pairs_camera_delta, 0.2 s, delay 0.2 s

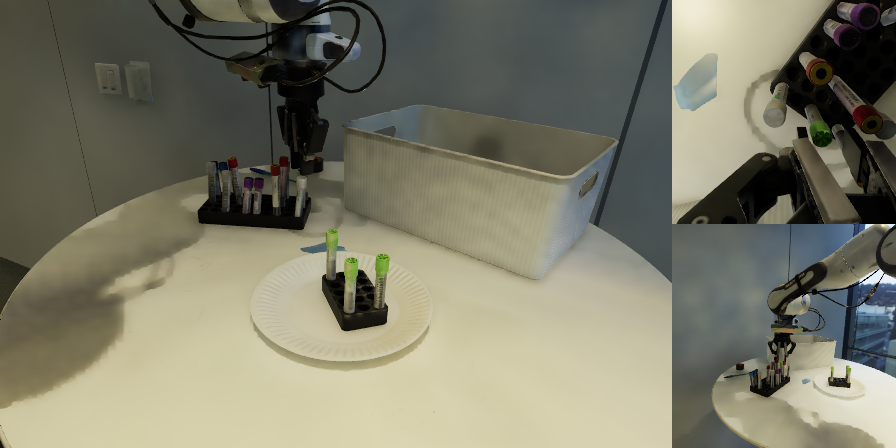R -58 -100 768, -3 90 44, -51 -39 76, 30. Camera 346, 3 -90 -44

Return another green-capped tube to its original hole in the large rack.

position x=+14 y=-15 z=-57 rotation rx=-1.4 ry=-0.3 rz=+0.4 grip=-1
